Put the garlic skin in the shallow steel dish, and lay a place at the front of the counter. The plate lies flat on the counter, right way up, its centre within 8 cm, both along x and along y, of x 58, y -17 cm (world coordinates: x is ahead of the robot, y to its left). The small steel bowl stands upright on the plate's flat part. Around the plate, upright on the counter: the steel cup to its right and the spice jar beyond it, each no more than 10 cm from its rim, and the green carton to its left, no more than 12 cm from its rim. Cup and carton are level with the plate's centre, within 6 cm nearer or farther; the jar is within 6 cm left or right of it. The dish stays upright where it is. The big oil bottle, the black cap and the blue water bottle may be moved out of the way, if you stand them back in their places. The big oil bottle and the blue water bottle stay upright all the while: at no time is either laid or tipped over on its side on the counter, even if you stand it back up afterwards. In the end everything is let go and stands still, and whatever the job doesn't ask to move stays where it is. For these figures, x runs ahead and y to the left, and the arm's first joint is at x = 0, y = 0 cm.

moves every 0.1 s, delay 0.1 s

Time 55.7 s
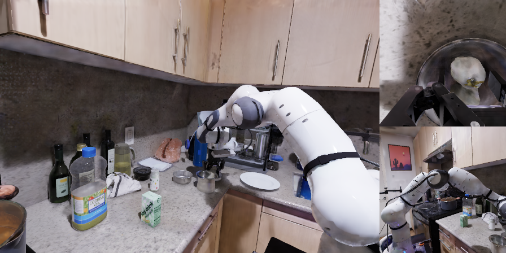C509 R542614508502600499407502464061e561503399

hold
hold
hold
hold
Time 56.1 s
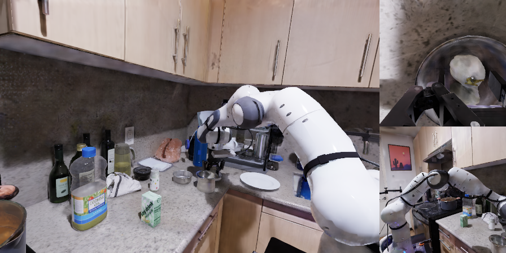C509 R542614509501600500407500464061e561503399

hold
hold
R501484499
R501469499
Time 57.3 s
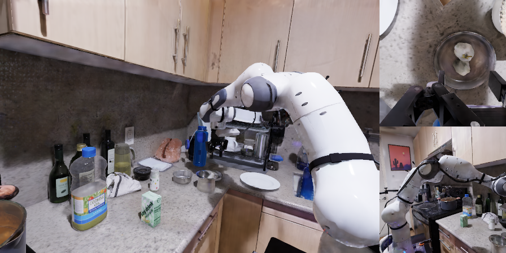C509 R546582505510599504411511455061e565487387

R535489450505488484500
R533489453505489486500
R533491451508490486469
R534492450510490486469
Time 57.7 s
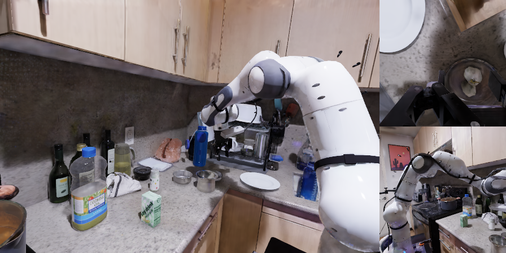C509 R555580495524596511421526445058e567478377

R529495455510493489473
R528501453512493489482
R530504454515493489493
R524504462513495492500
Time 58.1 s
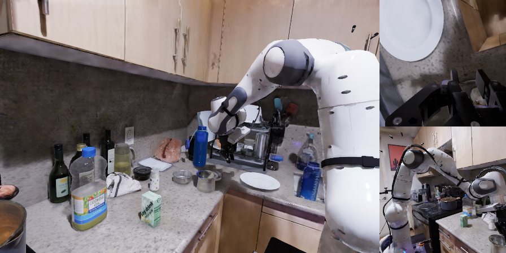C509 R564580486536590525432544442030e573471367

R525511464514494492500
R528515469515493491500
R524512477513495493500
R526518480513495493500
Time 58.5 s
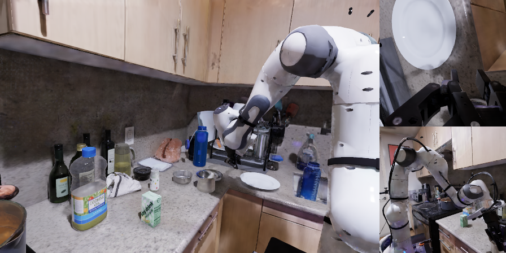C509 R570584479542582538441557443030e578467361

R528520486514494491500
R525518491513495492500
R525521493512495492500
R524520499512496492500
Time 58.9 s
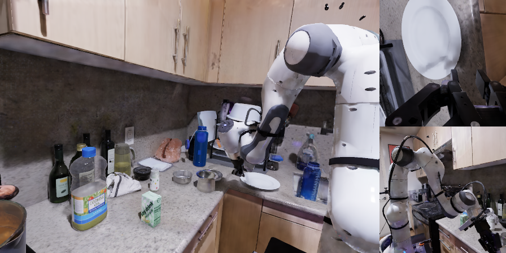C509 R579592474546572552452569446030e579467361

R523520503512496492500
R520518504511497493500
R514512506508498495500
R512508507507499496500
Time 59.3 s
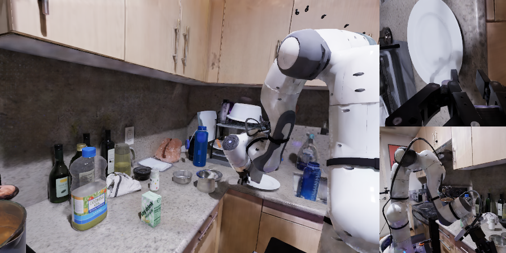C509 R584599473548564559460577450030e576469364

R511504508507499496500
R511503508508499496500
R511502508508499496500
R511501508508499496500
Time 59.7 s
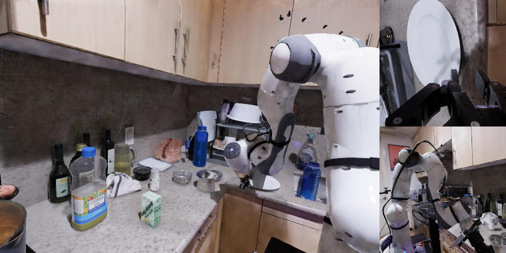C509 R586602473548561562463579451030e574470366

R512500508508499495500
R512499508508499495500
R511498508507500496500
R508496507506500497500
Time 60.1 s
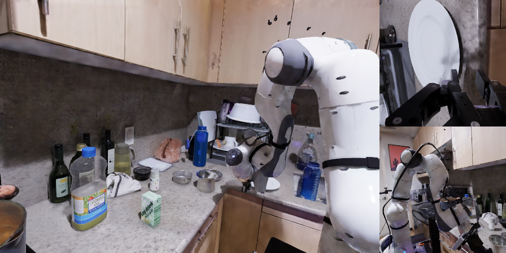C509 R588604473549559565466581452030e572471368

R506493508506500498500
R505491508506500498500
R504491508506501498500
R504491508505501499500
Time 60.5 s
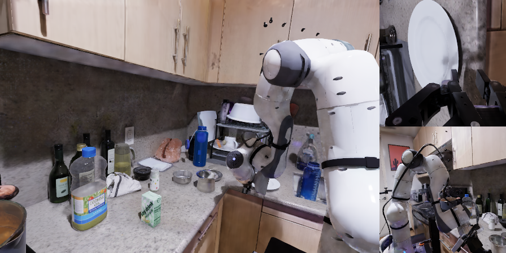C509 R589604473550557566467582453030e571472369

R503493506504501499500
R502495505
R502497504
R500499503
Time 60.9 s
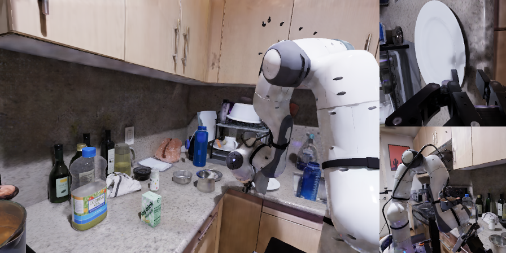C509 R590603474551554567468584456030e570472368

R500500502
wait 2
R503509507
R507517511
R510524515
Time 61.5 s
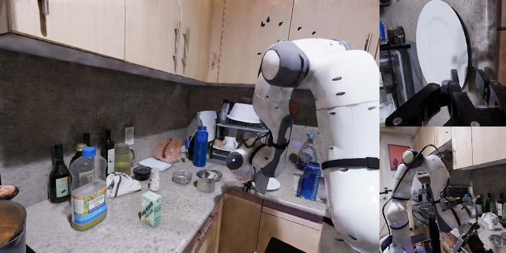C509 R590603476551553568468585458030e569473370

R512529517
R512528517
R511524517
R509519516498499502500
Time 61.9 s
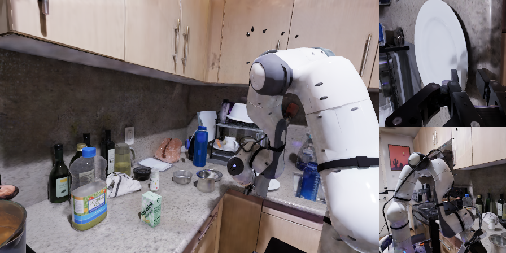C509 R594609480552552568469586458030e564478375

R508516515498499503500
R507514514498500503500
R507512513498500503500
R506511512498500503500
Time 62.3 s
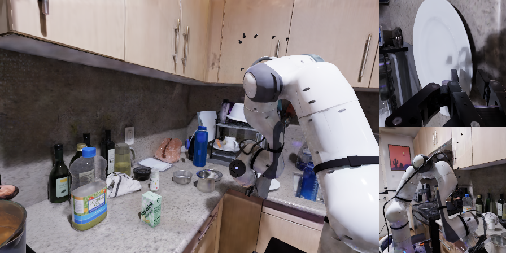C509 R597611484552551568470586459030e562481379

R506512512497500503500
R504512507497500503471
R502512503497500503471
R500511500497500502475
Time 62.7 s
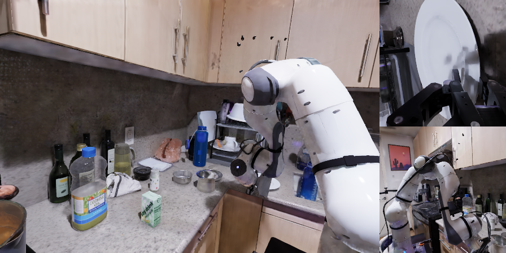C509 R599612488552552568469586458016e562483381

R499508500498500503484
R498507499498500503489
R499508498497500503490
R499508497497500503490
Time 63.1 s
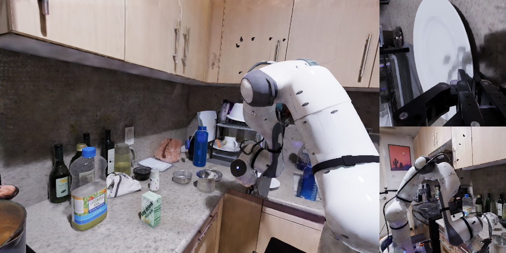C509 R599612489552551569469586459011e562484382

R499508495497500502490
R498508494497499502490
R497508493497499502490
R497508493497499502490
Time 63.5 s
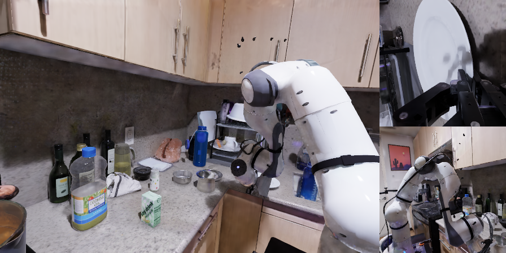C509 R599612489551551569469586459011e563484383

R497499492501500499490
R496489492504500496490
R496478492509500493490
R496467491513500490490
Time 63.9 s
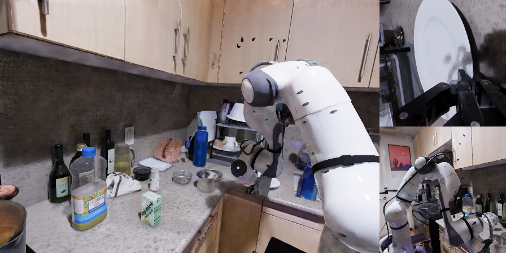C509 R600611490553548570471588461010e562483382

R495452489515499489491
R494440487516498489493
R496435486515497490500
R499430486514497491500
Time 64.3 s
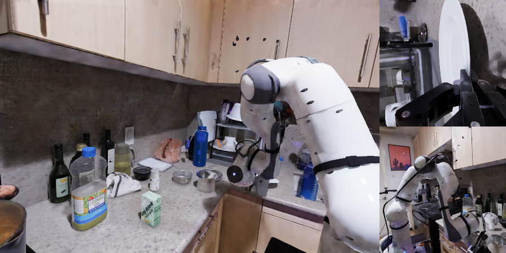C509 R597601490555533577482595473004e561481378

R502443488511499494500
R504459488507500496496
R504472489504500497496
R504479490503500497496
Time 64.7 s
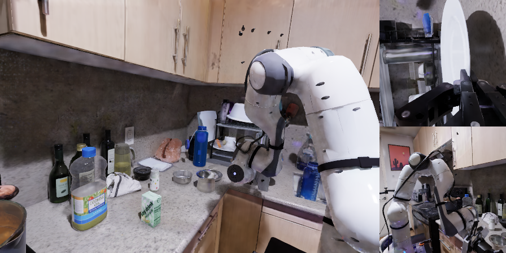C509 R597591489555526580485597480004e564476372

R504481492503500496496
R503481493503501497496
R502484494502500497496
R501488496
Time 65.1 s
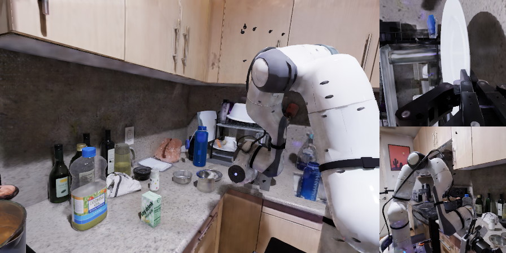C509 R598588487555522580487597482004e565475371

R501493497
R501497499
hold
hold
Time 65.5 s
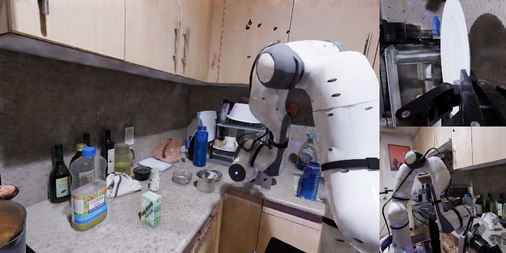C509 R598586486555522580488598482004e567473369

R500501502
R500501502
R500501502
R500501502
R500501502
R500501502
R500501502
R500501502
R500501502
R500501502
R500501502
R500501502
R500501502
R500501502
hold
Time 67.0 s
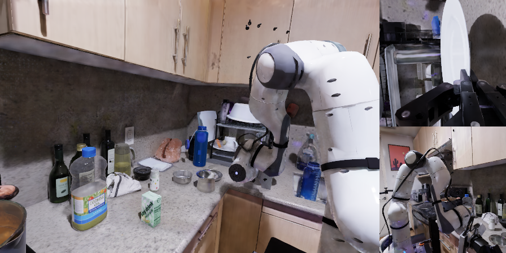C509 R598586486555522580488598482004e567473369

hold
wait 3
R489494491500497501496
R478488483500494501496
R477488482500493501496
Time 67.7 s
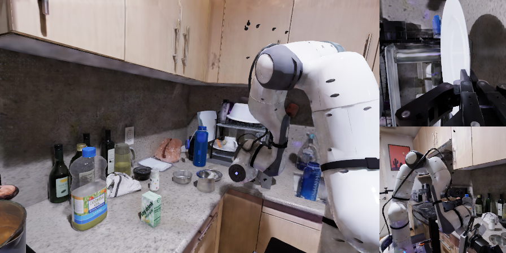C509 R597586487555521581489598482004e567473369

R471484473500492501496
R469481467500490501496
R465478461500489501496
R471480465500491501496
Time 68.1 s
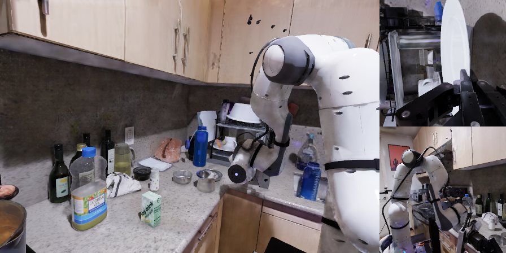C509 R589583483548521586490598482004e570470364

R470482463499491501496
R468484462499490500496
R463484460499489499496
R470487465499491499496
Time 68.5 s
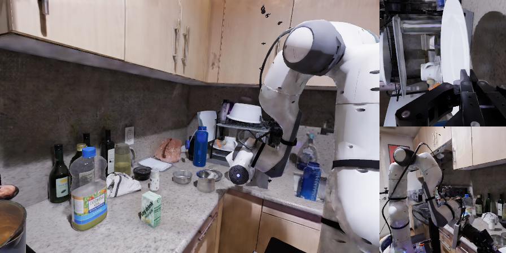C509 R580580476539521590491598481004e578466358

R469488464500491500496
R467489464500491500496
R463489462500490499496
R470490467500491499496
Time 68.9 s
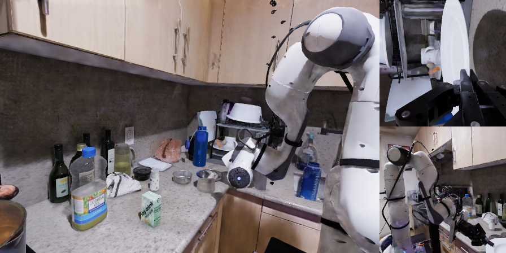C509 R570578469531521593492598481004e584464353

R470491466500491499496
R469492465500491499496
R464492462500490499496
R471493467500492499496
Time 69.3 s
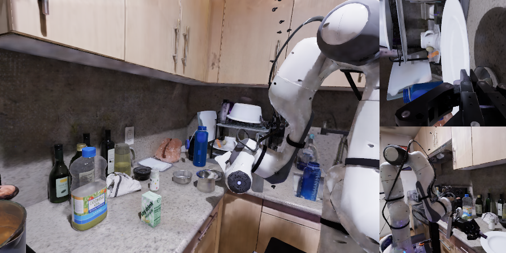C509 R558577460522520596494598480004e587463349

R471493466500492498496
R471493465500492498496
R466494462500491498496
R474494467500493499496
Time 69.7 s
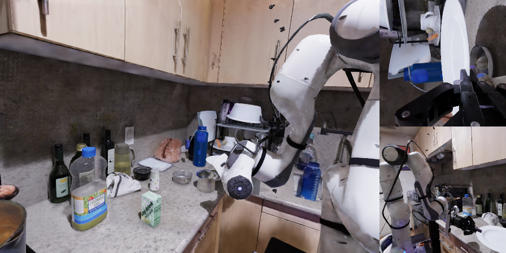C509 R548576453512520597496598481004e589463347

R473494467500493499496
R473494466500493499496
R468494463500492499496
R475494468500494498496
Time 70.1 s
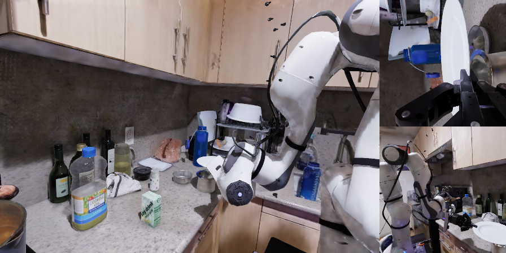C509 R538576446504519598498598481004e590463345

R475495467500494498496
R474495467500493498496
R470495464500492498496
R477495469500494498496
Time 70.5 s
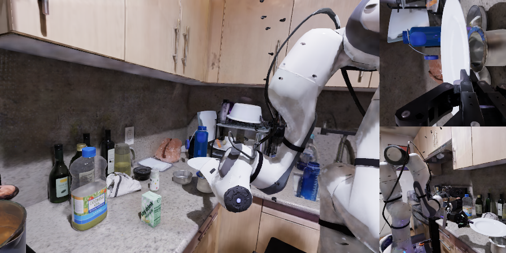C509 R528576438495519598499598481004e589462344

R476499469500494498496
R475503468500493498496
R471508465500492498496
R478508471500494498496
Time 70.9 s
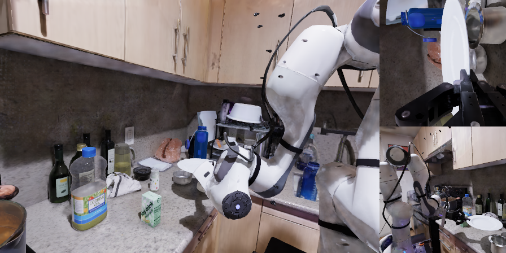C509 R518576430487520597501598480004e587462343

R480518474500496498496
R481526477499497499496
R478534476499497499496
R481529482
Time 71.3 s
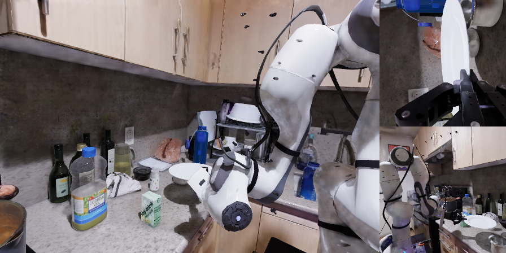C509 R512581423482521596504598479004e581463342

R481533485499498499496
R482538487497498499496
R485537488497499500496
R489541490493500499496
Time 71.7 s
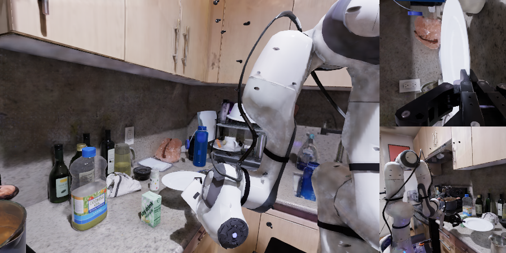C509 R507589420479522595505597478004e570465343

R493542492491501498496
R496537495490501498496
R498532497489501498496
R500528499488502498496
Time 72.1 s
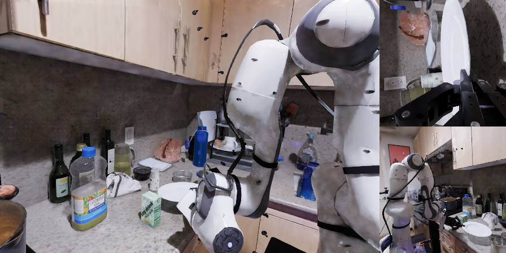C509 R505599417478529593507596472004e560468344

R502520501490502498496
R503517502489502498496
R504516501488501497496
R504517500487500497496
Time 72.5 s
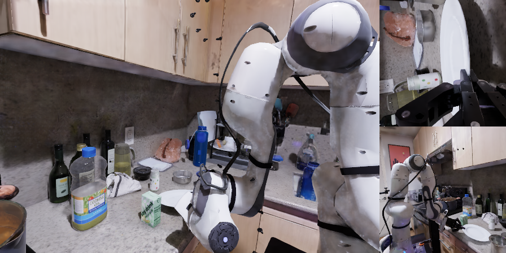C509 R504604417479537591508593464004e558469345

R505515498489500496496
R506516497488500496496
R508519493486500495496
R509522491484499495496
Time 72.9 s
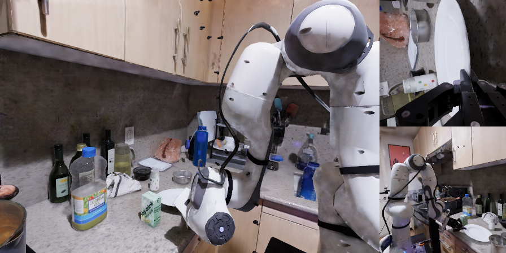C509 R503605419480541589507591459005e559469346

R510523490485499495496
R511521489487500495524
R511519488489500495524
R511517488491500496521
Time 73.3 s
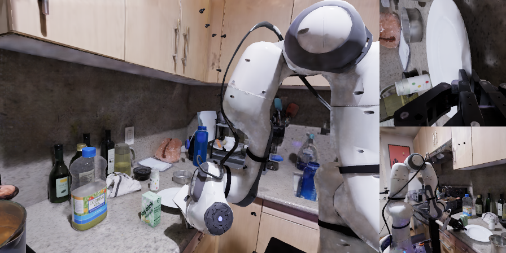C509 R503608419480548585509588453013e560469347

R509510493494500496512
R508508494496500497500
R507505496497500497500
R505503497
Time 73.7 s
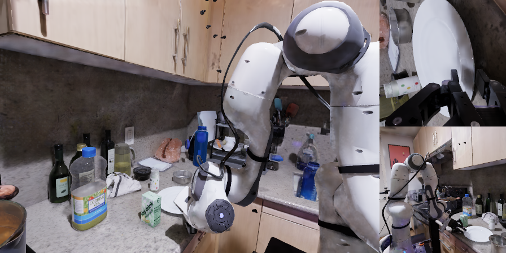C509 R504611418480553583511585449030e560469348

R504502498
R504501498
R504501498
R506500485
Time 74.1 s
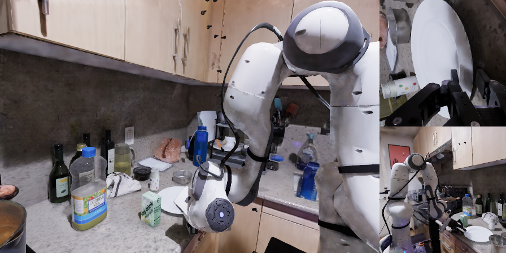C509 R504611418481553582513585448030e561468347

R509499472
R509482467497500500500
R508464465495499500500
R504444480492501499500
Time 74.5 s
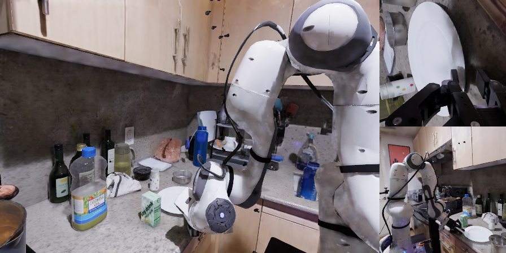C509 R507610412484557581513582445030e567467346

R499427497489502499500
R495438519488505498500
R495457534487506497500
R493477543487508496500
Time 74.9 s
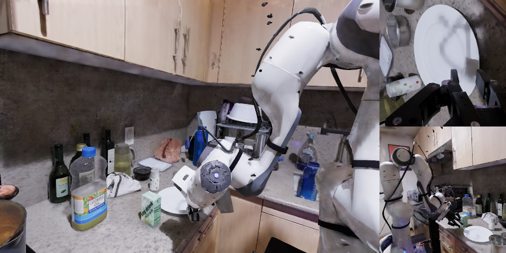C509 R506596412489566574513575435030e582463344

R490493547488508494500
R486500550489507494500
R484505552489507493500
R486508542492505494500
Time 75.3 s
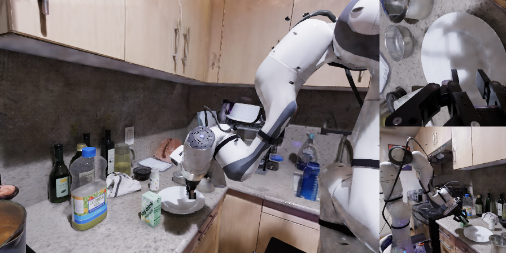C509 R504590426498578563510563423030e583463346

R486508543492504494500
R487509544492504494500
R487507550491504494500
R489506543493503495500
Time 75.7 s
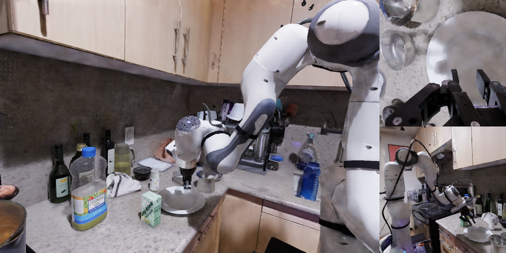C509 R502591436504583556508555417030e575465349

R489507544493502496500
R489508544491502496500
R489508548490502496500
R489508540492501497500
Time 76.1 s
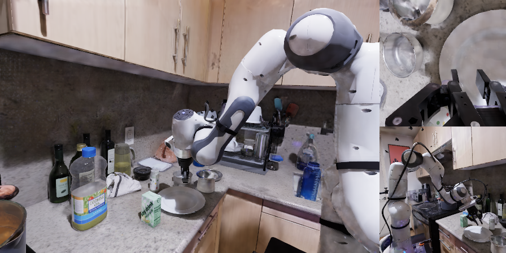C509 R501590451507588546506546411030e567468355

R489509539490501497500
R489510538487501498500
R489509541484501498500
R490508532488501498500
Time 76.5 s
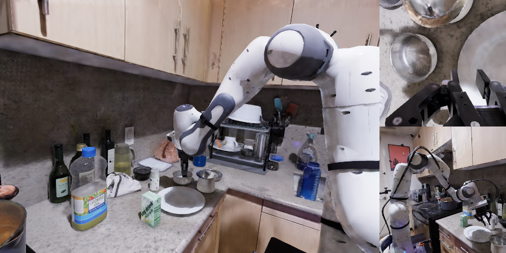C509 R500590463506593536505536407030e562472361

R490509529487500499500
R489511523486500500500
R488511520484500501500
R489510519485500501500
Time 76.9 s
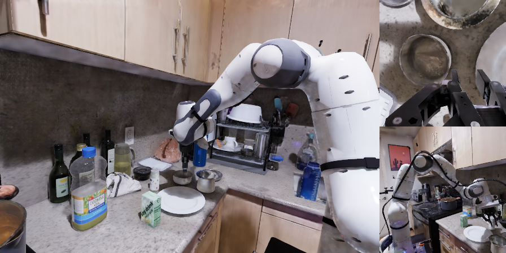C509 R500589473503597526503526403030e559476368

R488510512489500500500
R488511508490499500500
R487511503490499500500
R488510502490499500500
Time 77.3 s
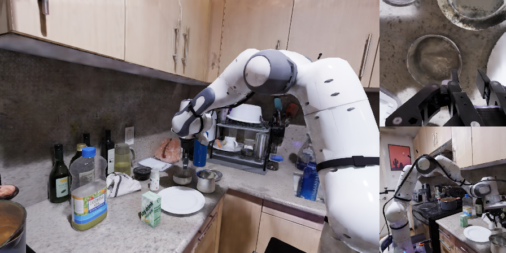C509 R500589479501598519503519402030e558480373

R489510502491500499500
R489510502491500499500
R489510501491500500500
R489510500491500500500
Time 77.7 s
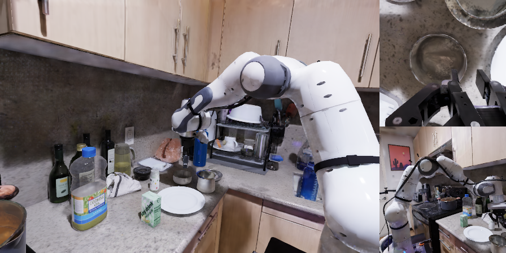C509 R500589482499599514503514401030e557482377

R489510498493500499500
R489510495494500499500
R489510491495499499500
R489510489495499499500
